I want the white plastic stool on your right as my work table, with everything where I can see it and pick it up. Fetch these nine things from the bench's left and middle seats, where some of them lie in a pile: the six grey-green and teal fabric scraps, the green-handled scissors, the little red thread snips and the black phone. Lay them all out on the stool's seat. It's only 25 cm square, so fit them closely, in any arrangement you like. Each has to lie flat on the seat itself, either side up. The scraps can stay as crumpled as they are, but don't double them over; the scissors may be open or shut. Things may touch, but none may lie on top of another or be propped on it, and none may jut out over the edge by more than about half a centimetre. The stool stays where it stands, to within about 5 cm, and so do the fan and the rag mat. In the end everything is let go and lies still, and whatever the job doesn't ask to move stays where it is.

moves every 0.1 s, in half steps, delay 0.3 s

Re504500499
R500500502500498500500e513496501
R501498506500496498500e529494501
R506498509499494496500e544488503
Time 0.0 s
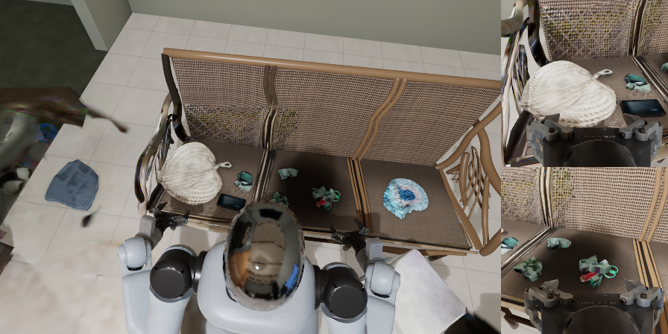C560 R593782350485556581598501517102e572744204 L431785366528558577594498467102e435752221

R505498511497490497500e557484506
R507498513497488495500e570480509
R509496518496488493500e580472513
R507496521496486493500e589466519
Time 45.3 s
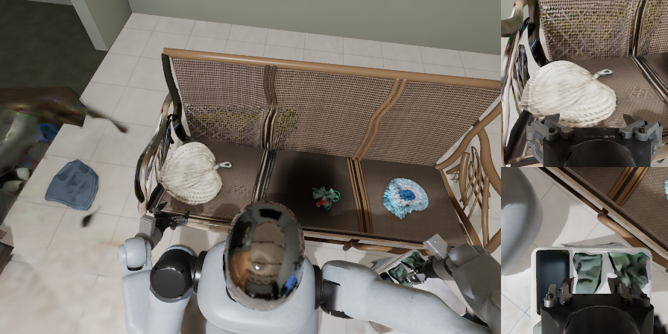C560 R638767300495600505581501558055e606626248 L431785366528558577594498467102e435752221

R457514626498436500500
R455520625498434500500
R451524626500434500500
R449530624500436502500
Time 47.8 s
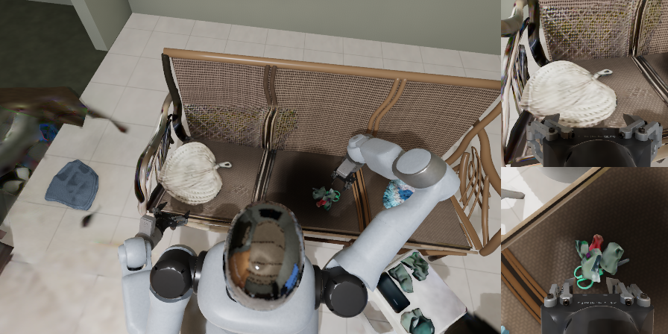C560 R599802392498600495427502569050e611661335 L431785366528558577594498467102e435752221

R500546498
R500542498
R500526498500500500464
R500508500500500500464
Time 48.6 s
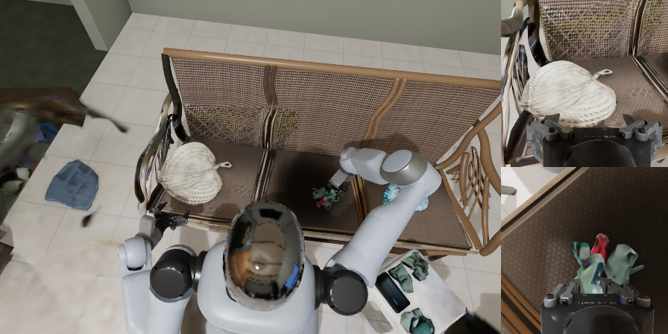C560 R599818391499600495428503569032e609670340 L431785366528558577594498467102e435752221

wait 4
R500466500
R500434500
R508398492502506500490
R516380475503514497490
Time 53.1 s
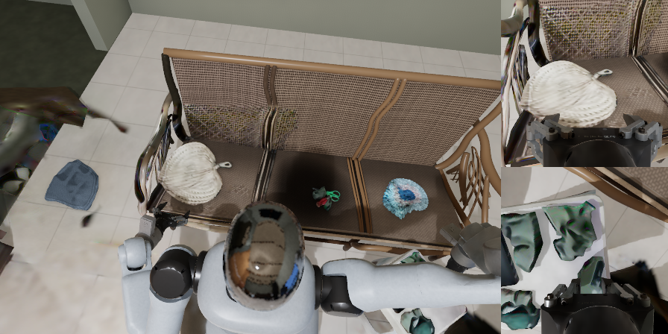C560 R671777289511596475593499538031e619633271 L431785366528558577594498467102e435752221

R505498503500500500507
R504498501
R504498501
hold
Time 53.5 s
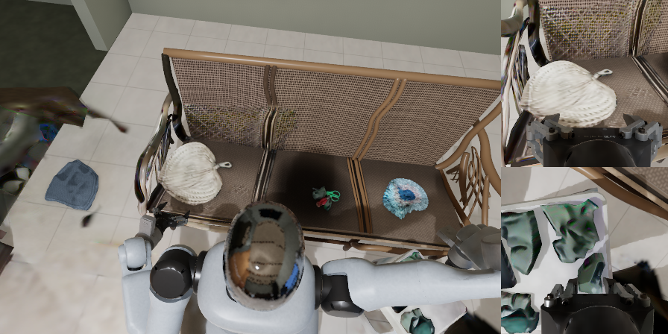C560 R671779289510596475593500538040e620634274 L431785366528558577594498467102e435752221

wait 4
R500468500
R498436500
R476430535504486499500
R447444567506472500500e442452508
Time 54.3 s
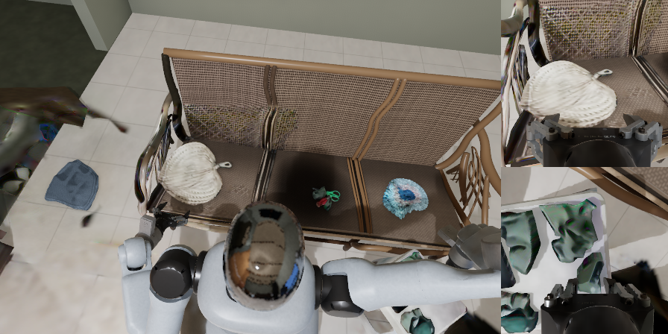C560 R670777289509596475593501538040e618632274 L431785366528558577594498467102e435752221

R420474594510462506500e454464516
R416492599508460506500
R409504599506458509505
R411502605508458508505
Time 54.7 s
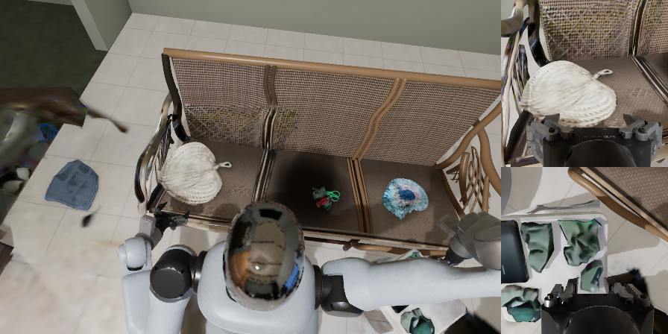C560 R663766301513597481585499552040e611625274 L431785366528558577594498467102e435752221

R413506604508458508505
R413510604508456508500
R413516604506456509500e502506549
R412522602505458511500e505510561
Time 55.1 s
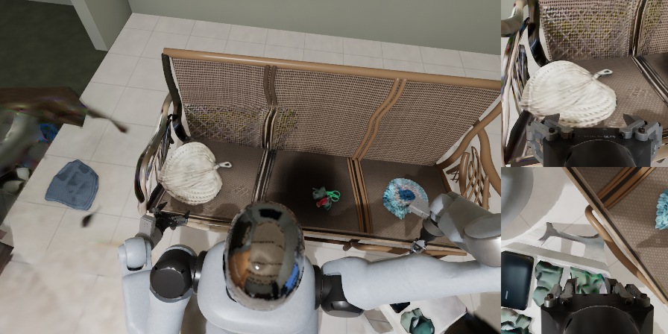C560 R646766322512599490567500575045e608623278 L431785366528558577594498467102e435752221

R416528601502456510500
R423530604504456509500
R420538602505458511500
R422542602503458512500
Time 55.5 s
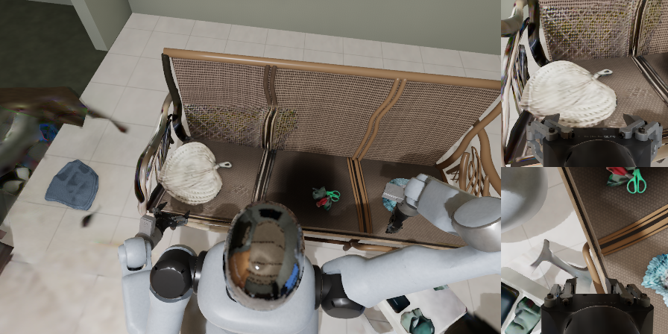C560 R629770342507600497541500591046e610626288 L431785366528558577594498467102e435752221

R426550601501458512500
R428554600501458512500
R432558598499460511500
R432562598499460511500e474560612
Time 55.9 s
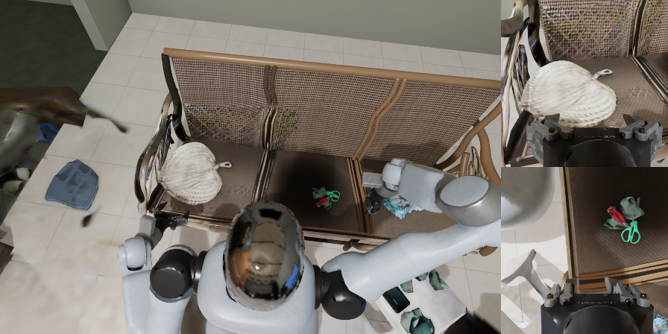C560 R613778363499600500511500599046e612634304 L431785366528558577594498467102e435752221

R434564597498458509500
R435564597498458509500
R444554582498466509500
R457546568498474507500
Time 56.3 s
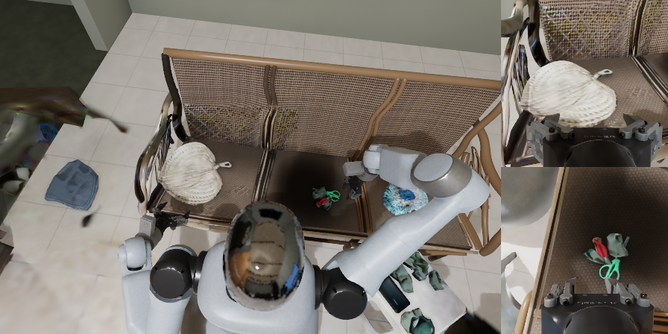C560 R599789383491600498481500598046e609645324 L431785366528558577594498467102e435752221

R477526539499486502500
R493510514
hold
hold
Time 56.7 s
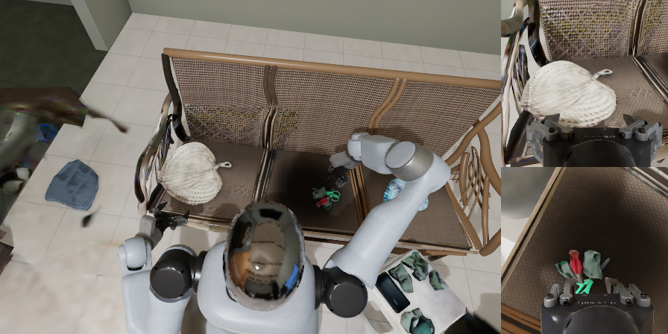C560 R590798396487599495463500593046e604656337 L431785366528558577594498467102e435752221

hold
R491534496
R481568490500504500500
R479584483
R482580484
R488568493
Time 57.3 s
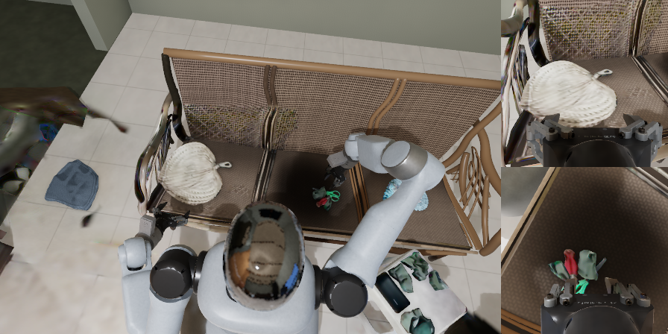C560 R589804396487599496464499593046e602660341 L431785366528558577594498467102e435752221

R490560494
R495534497498500500467
R498512499498500500467
R497500505500500500476
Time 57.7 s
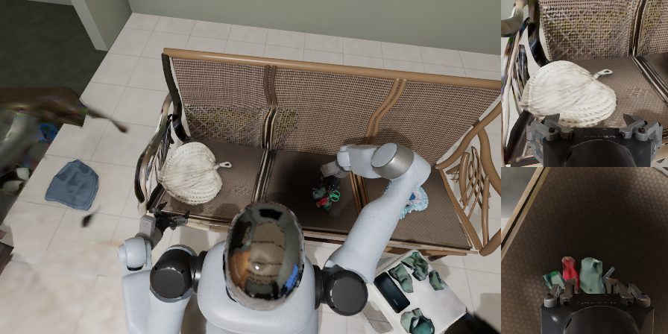C560 R586818394487599495464500593046e601668345 L431785366528558577594498467102e435752221

R497500503500500500483
R496500501500500500483
R498500500500500500483
hold
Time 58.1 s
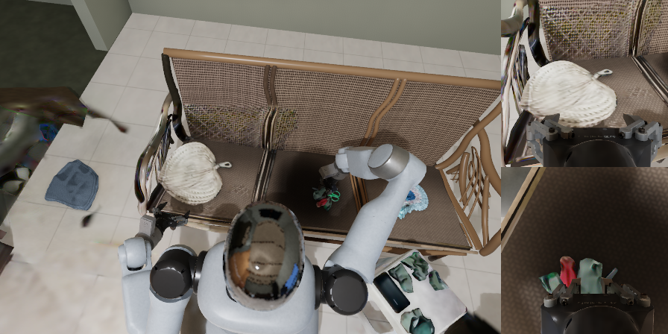C560 R586819394487599495464500593031e601669346 L431785366528558577594498467102e435752221

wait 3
R500464500
R500428500
R514392490502504500490
R526376473502508500490
R549392442502518500490
R566412419502524500490
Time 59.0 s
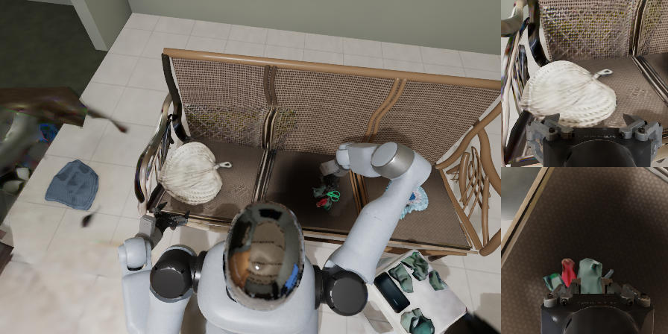C560 R586808393487599494465501594031e603661340 L431785366528558577594498467102e435752221

R576426401498528500490
R574426401500528502490
R575430403500528502490
R574432399500528500490
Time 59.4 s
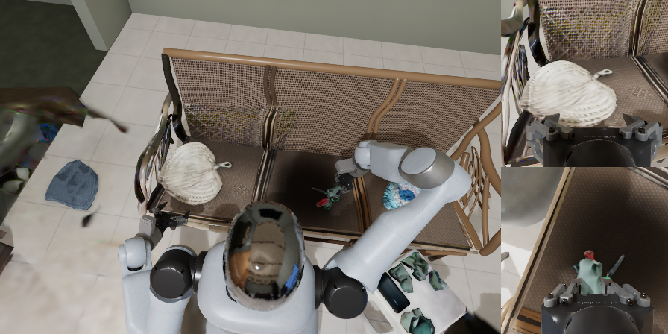C560 R598789379487599497479501598031e611645322 L431785366528558577594498467102e435752221

R574438399502528500490
R573444395502528501490
R573454389500528502490
R571460387500528500490
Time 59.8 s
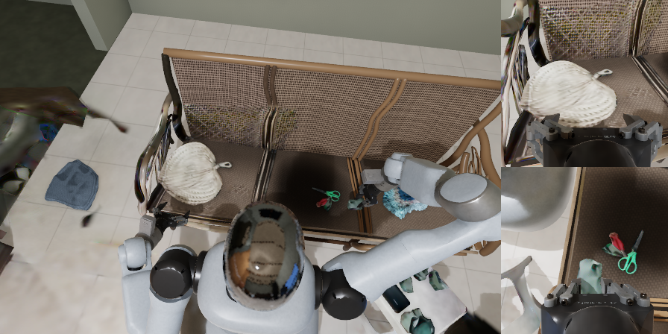C560 R614775360487599500499500600031e617635298 L431785366528558577594498467102e435752221

R569468382500530500490e467464411
R569474380500530500490
R570486375500530500490
R567492374500530500490
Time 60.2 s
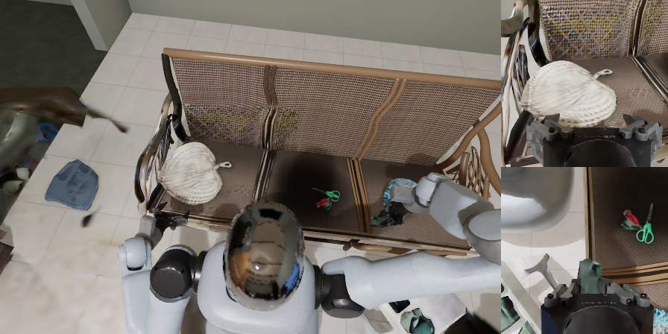C560 R628767337486599502518500598031e615629277 L431785366528558577594498467102e435752221

R565500370500530500490
R563504371500528500490e478488468
R562506369500528500490e485494475
R566506368498530499490
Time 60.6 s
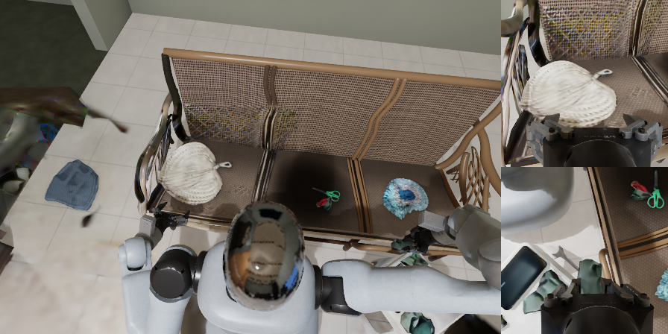C560 R642765313487599505538500593031e609624265 L431785366528558577594498467102e435752221

R556506387498526500490
R547504406500520500490
R524504449500510500490
R510502481
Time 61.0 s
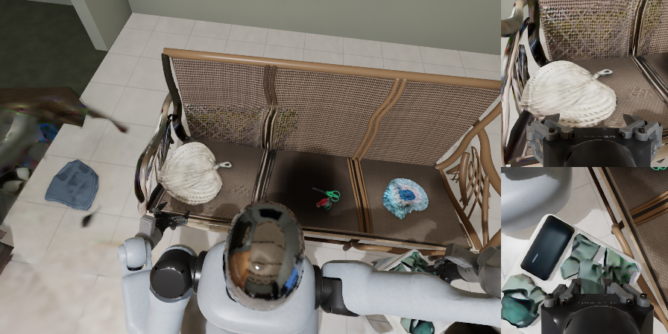C560 R653766289488599507554501584031e607624259 L431785366528558577594498467102e435752221

Re501504489
Re501504489
hold
hold
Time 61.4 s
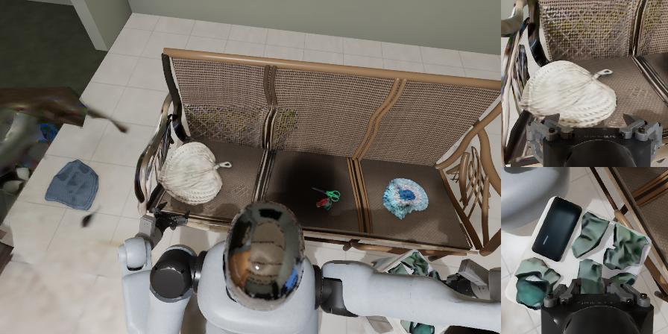C560 R657766282488599508558501581031e607625257 L431785366528558577594498467102e435752221

hold
R500524498
R501546498
R498548499
R498540499
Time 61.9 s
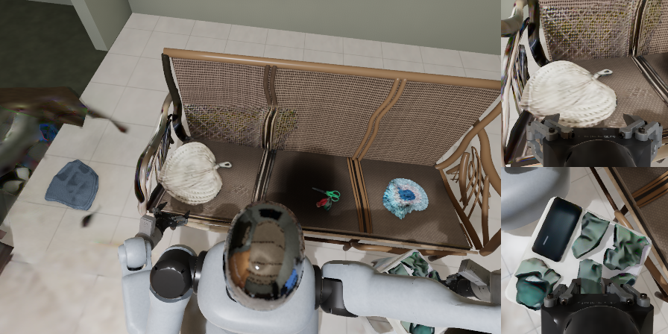C560 R657767283489599508558500582031e609626256 L431785366528558577594498467102e435752221

R500530498e517520487
R498526499e515518486
R500514500502502500514
R500504500502502500511
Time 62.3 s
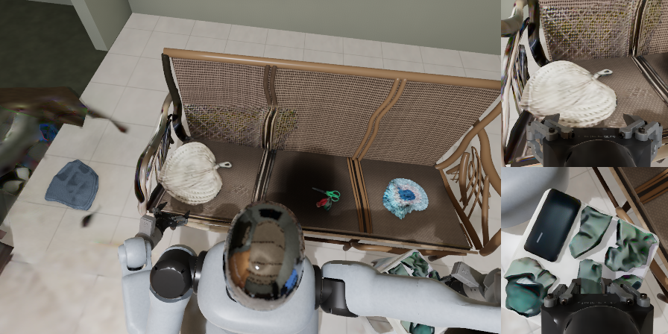C560 R657776282488599507558501582030e613630256 L431785366528558577594498467102e435752221

R500500498500500500508
hold
hold
hold
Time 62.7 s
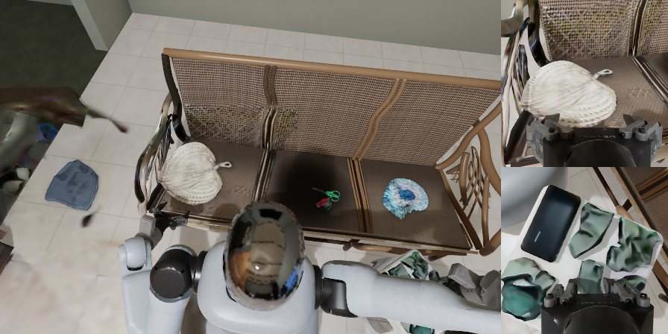C560 R657778282489599508558500581040e614631254 L431785366528558577594498467102e435752221

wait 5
R499466502
R497432505
R482434552501488498500
R457458593502476500500
R435482621500468502500
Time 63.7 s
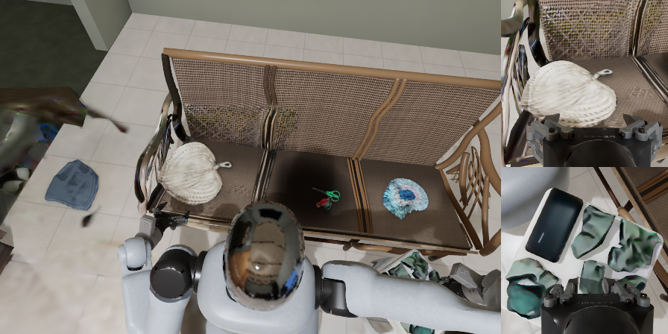C560 R657771282488599508558501581040e612629255 L431785366528558577594498467102e435752221

R436496625500466500500
R433504626500466502500
R430506625500466502500
R430510625500466502500e523510566
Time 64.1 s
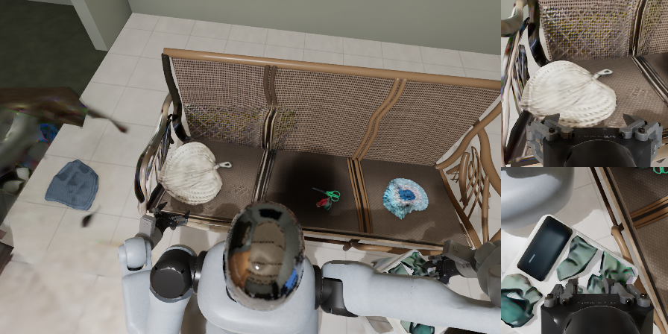C560 R648766303488599506542500591040e609625259 L431785366528558577594498467102e435752221

R428516623500466502500e526512578
R426526617500466500500
R426530617500464500500
R423538612500464502500
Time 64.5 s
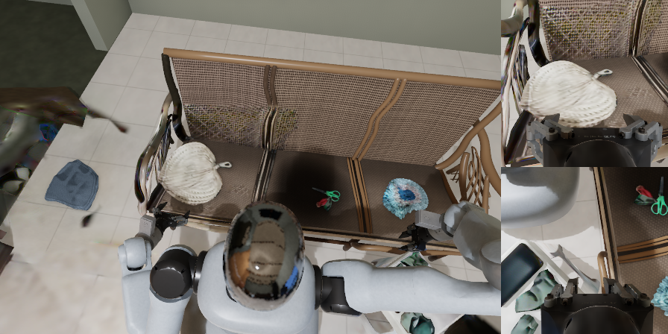C560 R634767327487599502520500598040e614628270 L431785366528558577594498467102e435752221

R422544610500466502500
R421552604500466502500e507538618
R420558600500466502500e493538628
R420566592498466500500
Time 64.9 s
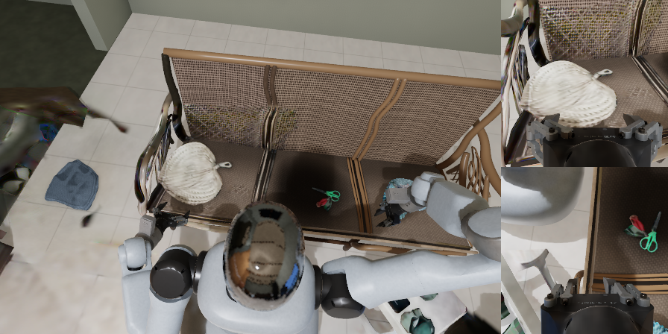C560 R620774350487599499496500600040e619634288 L431785366528558577594498467102e435752221

R419572590498468500500
R419574588498468500500
R419576586498468500500
R430566573500472500500
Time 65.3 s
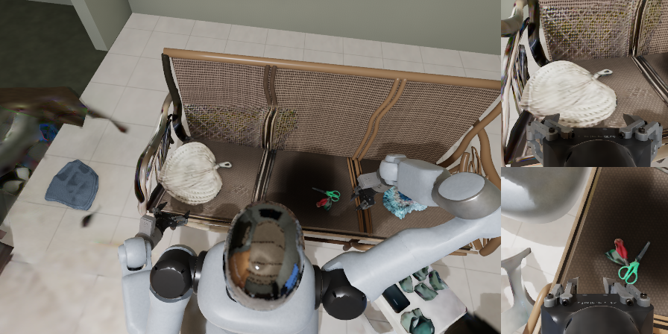C560 R604786369487599497473500596040e616643312 L431785366528558577594498467102e435752221

R443554560500478500500
R470530530500488500500
R489512513
hold
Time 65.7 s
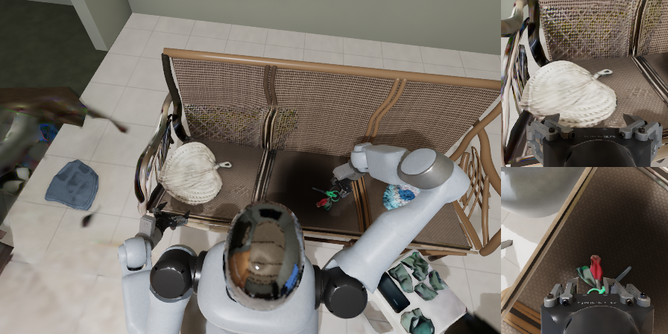C560 R590798384488599493454500589040e609652330 L431785366528558577594498467102e435752221

hold
hold
hold
hold
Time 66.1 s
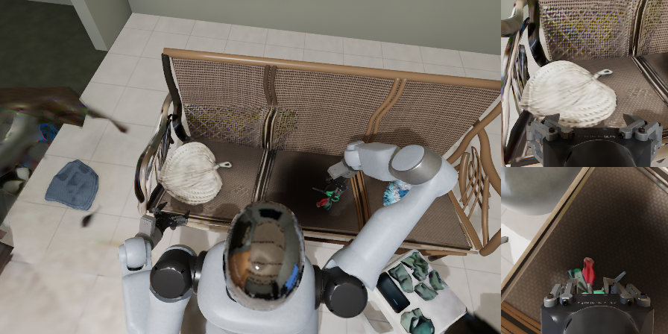C560 R589800385488599494453500588040e607655335 L431785366528558577594498467102e435752221

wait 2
R495522495500502502500
R487544491
R485566483
R484576484498502500500
R486566487
R493552489
R497542497
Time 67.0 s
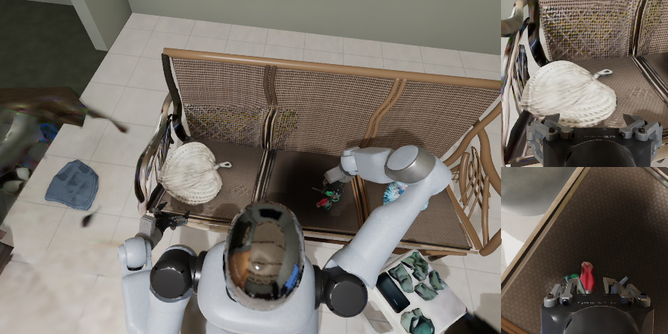C560 R586811384487599495454499589040e607660338 L431785366528558577594498467102e435752221

R497542497
R499526496500500498468
R501510496498500499468
R500500500500500500477
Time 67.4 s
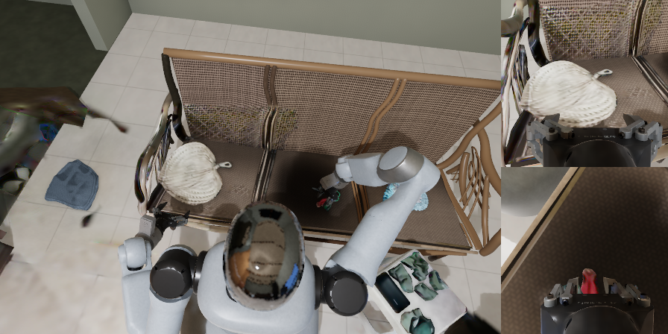C560 R585820383487599494454499589040e606667342 L431785366528558577594498467102e435752221

R500500502500500500483
R500500500500500500483
R501500498500500500483
hold
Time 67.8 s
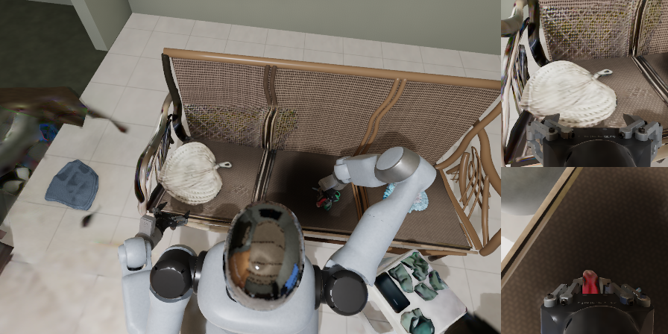C560 R584821383487599494454500589026e605667342 L431785366528558577594498467102e435752221

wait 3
R500468500
R500434500
R509398496500506500490
R519378487500508500490
R547388464502518500490
R566404444502526500490
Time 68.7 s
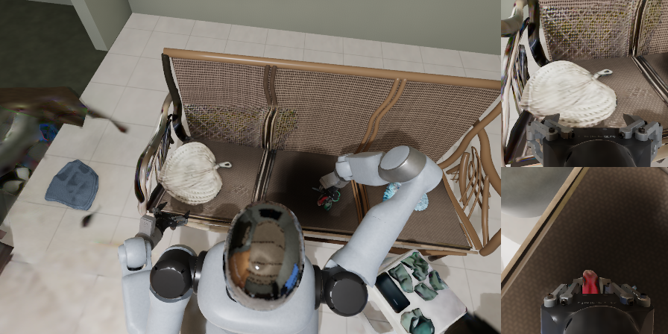C560 R585810382487599493455501589026e607660336 L431785366528558577594498467102e435752221

R580418424500532500490
R579420427500532500490
R580424422500534500490
R581426422502534500490
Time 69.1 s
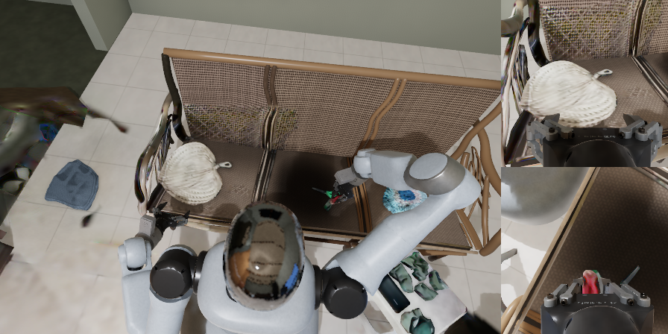C560 R597790372487599495470500595026e614646318 L431785366528558577594498467102e435752221

R582434418502534501490
R582438416502534501490
R581446410502536500490e482460395
R580454406502536500490e469460411
